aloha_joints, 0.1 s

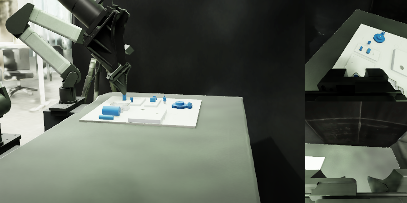R joints 1 71 70 -40 0 -1, 337 -243 236, 75 2 -66, 3 -100 1, 73. L joints 26 45 19 -21 1 0, 194 341 49, 62 28 -73, 43 -90 1, 13. Camera 558 -1025 333, -17 96 -22, 98 18 0
[0.455, 0.789, 0.336, -0.371, 0.018, 0.001, 0.17, 0.015, 1.246, 1.230, -0.701, -0.001, -0.017, 0.99]

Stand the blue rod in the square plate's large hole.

[0.445, 0.777, 0.332, -0.359, 0.006, -0.002, 0.42, 0.015, 1.246, 1.230, -0.701, -0.001, -0.017, 0.99]
